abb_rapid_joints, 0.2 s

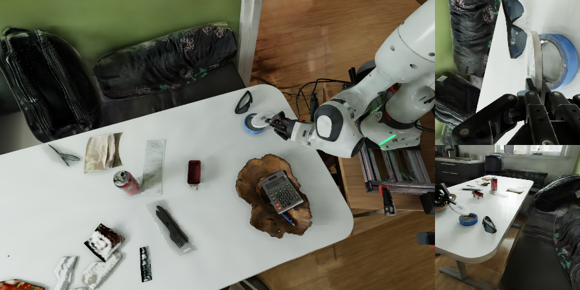R joints 37 15 -16 -152 -108 131 77, 450 7 102, 62 -57 -54, -41 35 -84, 9. Camera 630 518 878, 3 -45 -89, -100 -6 0
MoveAbsJ [37.3,14.7,-16.2,-152.0,-108.4,130.9,76.7], vmax, fine, tool0;
g_MoveTo 9.3;

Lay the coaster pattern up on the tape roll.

MoveAbsJ [36.2,16.2,-17.0,-150.6,-110.4,131.2,78.6], vmax, fine, tool0;
g_MoveTo 0.2;
